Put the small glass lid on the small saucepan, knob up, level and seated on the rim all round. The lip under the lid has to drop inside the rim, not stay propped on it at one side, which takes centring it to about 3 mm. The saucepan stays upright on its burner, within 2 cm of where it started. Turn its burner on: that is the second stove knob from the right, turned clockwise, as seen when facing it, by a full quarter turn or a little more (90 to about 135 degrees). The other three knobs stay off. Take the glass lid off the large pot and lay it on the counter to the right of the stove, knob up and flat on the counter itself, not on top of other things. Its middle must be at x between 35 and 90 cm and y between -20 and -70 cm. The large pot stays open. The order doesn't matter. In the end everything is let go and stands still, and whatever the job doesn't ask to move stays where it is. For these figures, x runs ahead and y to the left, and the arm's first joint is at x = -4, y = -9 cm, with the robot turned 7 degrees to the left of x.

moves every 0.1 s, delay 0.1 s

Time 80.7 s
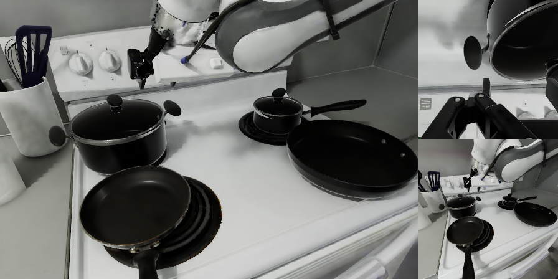C533 R469551389461577551414491450069e604484319

R456503503509491499500
R465502505507493499500
R470501506507495499500
R474501506506496499500
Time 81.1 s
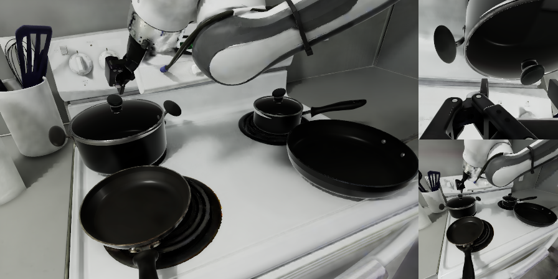C533 R459552387457574551419495441071e598490320

R476501506506497500500
R479501505506497499500
R480502505506497499500
R481502505506498499500
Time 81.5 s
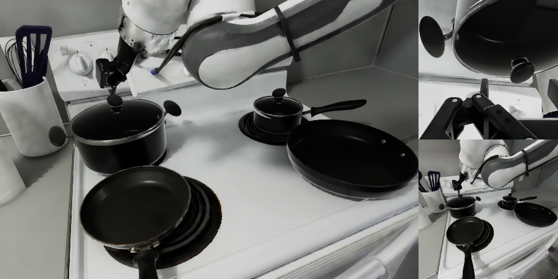C533 R454552386455573552422496438071e596492320

R481502505505498499500
R483502506505498500500
R486501507505499500500
R489501508504500500500
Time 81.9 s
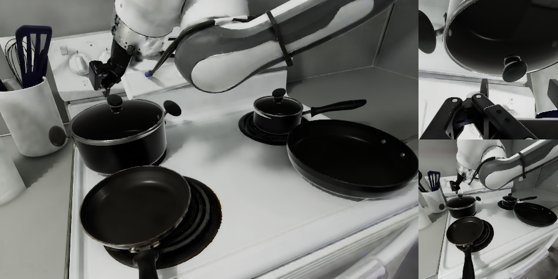C533 R451552385454572552424498435071e594494320

R491501507504500500500
R491501507504501500500
R492501507504501500500
R492502506
